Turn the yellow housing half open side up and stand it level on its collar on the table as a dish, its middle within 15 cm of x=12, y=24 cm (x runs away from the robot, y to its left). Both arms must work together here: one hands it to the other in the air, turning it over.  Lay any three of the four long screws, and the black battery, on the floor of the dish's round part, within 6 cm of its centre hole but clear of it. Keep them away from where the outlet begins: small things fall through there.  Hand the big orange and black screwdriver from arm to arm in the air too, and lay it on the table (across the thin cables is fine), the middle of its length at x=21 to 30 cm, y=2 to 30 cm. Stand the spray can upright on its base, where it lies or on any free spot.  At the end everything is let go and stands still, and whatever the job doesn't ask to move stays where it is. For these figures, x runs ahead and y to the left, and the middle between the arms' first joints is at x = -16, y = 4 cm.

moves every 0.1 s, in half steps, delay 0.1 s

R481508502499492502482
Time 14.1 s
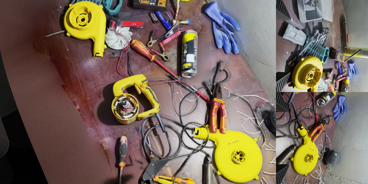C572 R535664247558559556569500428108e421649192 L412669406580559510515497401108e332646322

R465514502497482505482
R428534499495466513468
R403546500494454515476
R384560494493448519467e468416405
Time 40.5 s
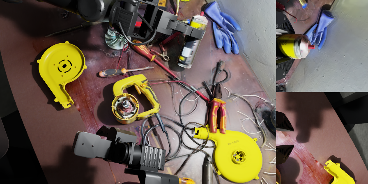C572 R475684267454588514515493599029e482617174 L551668353583554513545448427055e414635373

R578524428489460474490 L497492494550528472490
R574530439492470480500 L498496499551526470490
R552528461496486491500e517484506 L498500499550526469490e480512499
R533522479497496496500e516482504 L499504502549526471490e484514496
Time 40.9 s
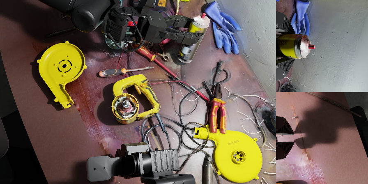C572 R490689253468595497488499599017e485615175 L551664351596528509517473405055e410635377

R520512488 L498512504541520478490
R508504497 L497516505533516483490
L499520502519510490490
L501524503507504495490
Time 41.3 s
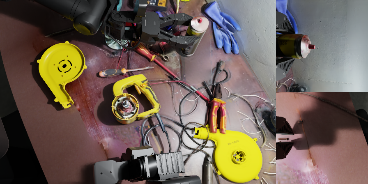C572 R493691251469595496486500599016e487613176 L551666352599511501501498400055e408637376

Re509484500 L501518498
Re511480501 L499514497
R504500497 L499506497
hold
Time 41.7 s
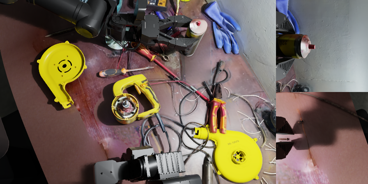C572 R493691251470595496486500599016e488611176 L551669352599510500500500400055e409638374

L499500497500500500526
L499500497500500500526
L499500497500500500523
L500502500500500500511
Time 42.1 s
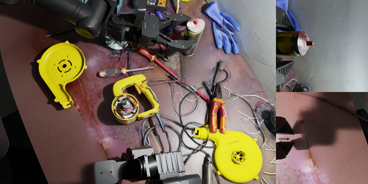C572 R493691251470595496486500599016e488611176 L551669352600510499499500400072e409638374

hold
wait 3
R499504502
R499510502
R499512502
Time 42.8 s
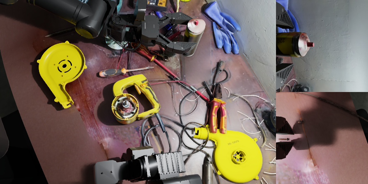C572 R493692250470595496487500599016e488611176 L551669352600510500500500400079e409638374

R496514503
R496516503
R495514502
R495512502e505494503
